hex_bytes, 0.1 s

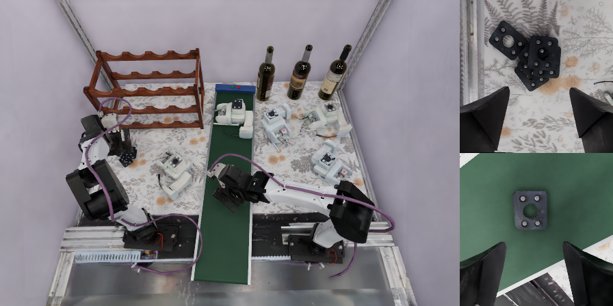R 10 903 310, -39 88 28, 57 -1 82, 70. L -449 896 508, -8 83 55, 99 -1 15, 75. Camera 987, 0 88 48, 100 0 0

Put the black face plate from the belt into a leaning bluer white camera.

8008008008037FE809364800800800800800800248
